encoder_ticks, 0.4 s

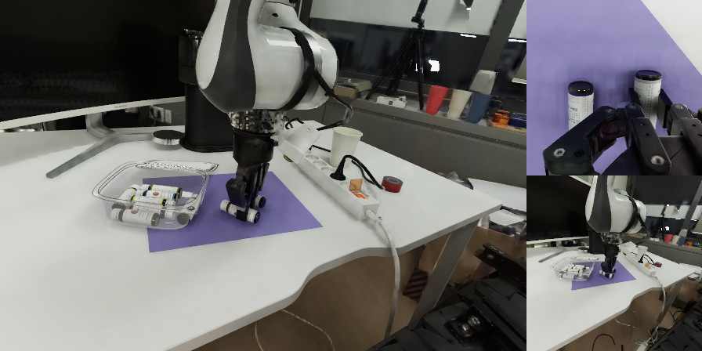R joints 4 29 0 -140 5 169 -39, 465 25 21, -1 1 -100, -61 79 1, 22. Camera 52 267 326, 76 -50 -43, -49 -86 13
2094,2376,2049,458,2108,3968,1604,22

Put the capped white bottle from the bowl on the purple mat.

2094,2380,2050,462,2111,3970,1601,0
